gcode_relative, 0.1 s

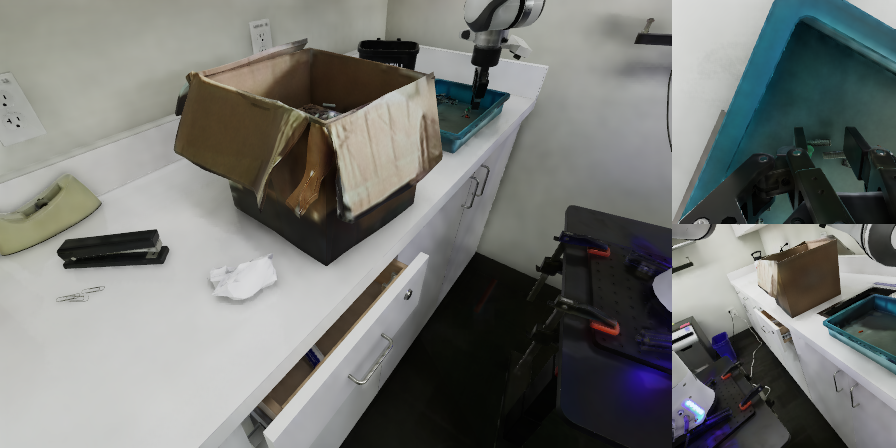R 495 -509 32, -3 -1 -100, -24 97 0, 34. Camera 398 623 439, 35 -68 -64, -89 -45 -1

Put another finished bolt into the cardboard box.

G91 G1 X0.0 Y0.0 Z0.0 A0.2 B0.0 C0.0 S33.7
